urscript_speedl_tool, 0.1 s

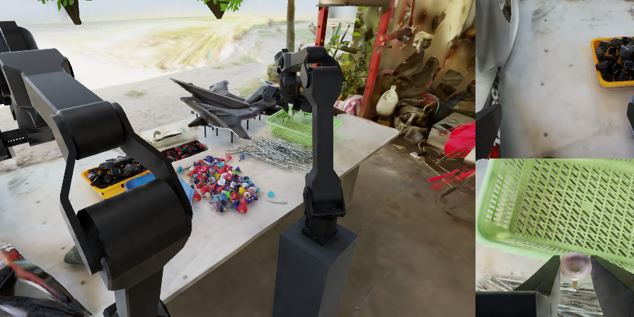R 198 368 1034, 21 82 53, 87 9 -48, 17. L -367 237 483, -52 65 55, 73 0 68, 86. Camera 518, 0 48 87, 100 0 0

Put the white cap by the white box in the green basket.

speedl(in_tool([0.177, 0.072, 0.150, -0.17, 0.05, 0.36]), a=5) # right
rq_move(255) # right
speedl(in_tool([0.000, 0.000, 0.000, 0.00, 0.00, 0.00]), a=5) # left
rq_move(0) # left
